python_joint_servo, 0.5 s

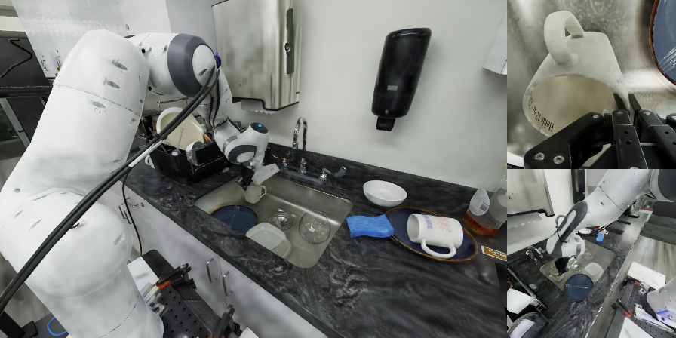R joints 12 36 6 -111 37 154 -104, 615 233 -36, 9 37 -92, -100 7 -7, 8. Camera 23 -374 489, 65 61 -45, 66 -75 -5
arm.servo_j([0.202, 0.634, 0.113, -1.935, 0.647, 2.692, -1.816])
arm.gripper.move(0.008)

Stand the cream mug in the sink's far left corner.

arm.servo_j([0.182, 0.691, 0.138, -1.897, 0.669, 2.727, -1.852])
arm.gripper.move(0.000)
